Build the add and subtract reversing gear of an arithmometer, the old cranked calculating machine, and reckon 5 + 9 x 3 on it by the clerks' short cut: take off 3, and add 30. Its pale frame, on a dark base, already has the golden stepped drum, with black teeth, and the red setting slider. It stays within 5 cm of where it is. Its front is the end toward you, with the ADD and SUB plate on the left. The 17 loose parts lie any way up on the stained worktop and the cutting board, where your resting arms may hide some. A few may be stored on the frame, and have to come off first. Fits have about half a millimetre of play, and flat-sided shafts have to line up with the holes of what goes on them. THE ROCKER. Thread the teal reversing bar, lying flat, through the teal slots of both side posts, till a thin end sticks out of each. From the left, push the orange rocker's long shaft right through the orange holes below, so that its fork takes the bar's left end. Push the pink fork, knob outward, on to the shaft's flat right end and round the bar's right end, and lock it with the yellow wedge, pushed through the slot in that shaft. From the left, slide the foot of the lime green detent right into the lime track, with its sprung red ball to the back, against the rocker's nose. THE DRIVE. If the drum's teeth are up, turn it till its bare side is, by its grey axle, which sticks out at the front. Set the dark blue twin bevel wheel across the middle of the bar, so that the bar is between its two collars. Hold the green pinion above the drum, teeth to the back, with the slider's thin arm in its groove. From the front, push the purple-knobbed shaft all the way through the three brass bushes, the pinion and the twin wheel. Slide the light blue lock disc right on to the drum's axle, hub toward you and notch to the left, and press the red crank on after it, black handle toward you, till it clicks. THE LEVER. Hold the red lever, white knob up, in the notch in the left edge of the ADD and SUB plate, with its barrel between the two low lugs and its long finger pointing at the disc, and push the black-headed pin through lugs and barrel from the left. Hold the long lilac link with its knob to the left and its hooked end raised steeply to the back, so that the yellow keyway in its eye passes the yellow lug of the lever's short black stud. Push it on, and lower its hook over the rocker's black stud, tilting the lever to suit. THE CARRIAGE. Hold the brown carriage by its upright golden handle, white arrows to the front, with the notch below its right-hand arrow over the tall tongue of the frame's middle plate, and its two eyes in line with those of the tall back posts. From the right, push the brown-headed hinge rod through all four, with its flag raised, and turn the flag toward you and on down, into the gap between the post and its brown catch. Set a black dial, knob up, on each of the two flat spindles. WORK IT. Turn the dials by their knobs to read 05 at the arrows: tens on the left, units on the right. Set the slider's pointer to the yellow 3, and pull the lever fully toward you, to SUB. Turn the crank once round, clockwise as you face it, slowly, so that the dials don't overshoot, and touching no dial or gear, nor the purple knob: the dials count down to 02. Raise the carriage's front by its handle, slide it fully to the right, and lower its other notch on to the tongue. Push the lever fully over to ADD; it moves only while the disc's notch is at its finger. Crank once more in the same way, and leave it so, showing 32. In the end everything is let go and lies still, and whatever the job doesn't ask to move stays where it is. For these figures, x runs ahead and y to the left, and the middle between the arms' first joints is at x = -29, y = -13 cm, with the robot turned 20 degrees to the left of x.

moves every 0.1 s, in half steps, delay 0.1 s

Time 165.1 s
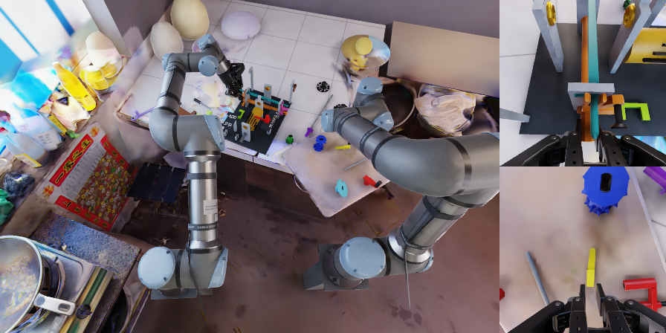C562 R606752412507600495493506600018 L486757482543588481458501409018

R504498501512508495500
R501498501507504498500
hold
hold
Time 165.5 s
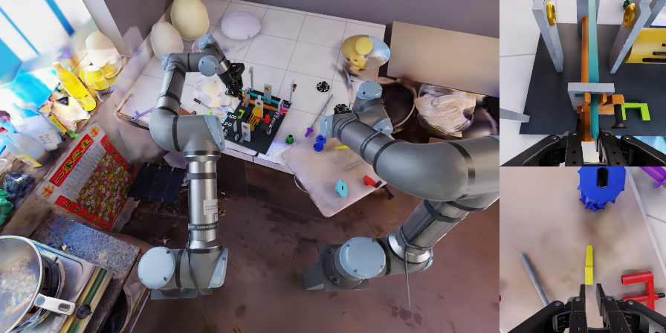C562 R606752412510600500496500600018 L486757482543588481458501409018

hold
hold
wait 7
R500508500500500500516
R500516500499500499516
